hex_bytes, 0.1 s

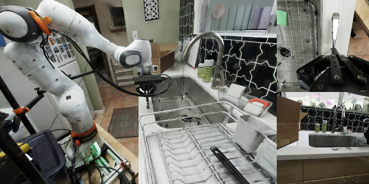R 7 379 664, -1 100 0, -100 -1 1, 3. Camera 682, -6 44 90, 99 13 0

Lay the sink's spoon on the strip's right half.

7FF80683B800800800FFF
